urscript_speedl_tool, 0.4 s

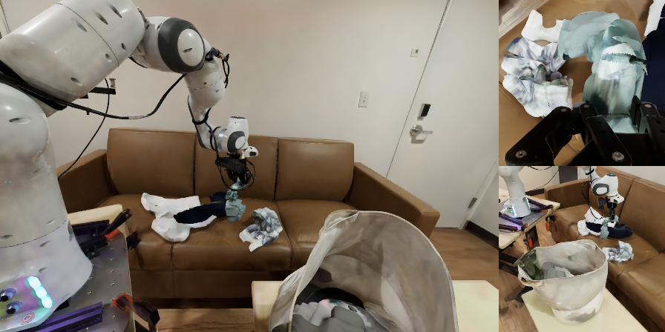R -20 454 885, 5 99 11, -86 -1 51, 38. Camera 722, 3 36 93, 100 -7 0

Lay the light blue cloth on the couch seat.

speedl(in_tool([-0.014, 0.000, 0.175, 0.00, 0.00, 0.00]), a=5)
rq_move(255)
